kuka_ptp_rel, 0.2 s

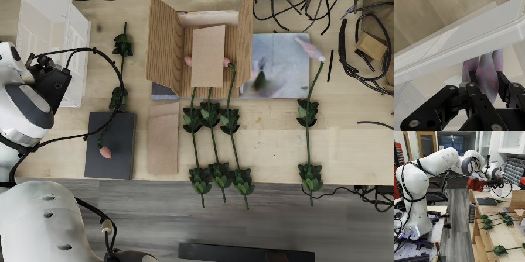R joints 38 69 -2 -48 -8 139 -17, 714 521 67, 36 13 -92, -81 53 -24, 29. Camera 469 -8 865, 12 15 -98, 2 -99 -15

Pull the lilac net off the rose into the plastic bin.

PTP_REL {A1 0.04, A2 -0.01, A3 -0.05, A4 -0.01, A5 0.06, A6 -0.03, A7 0.00}
GRIP(28.7)
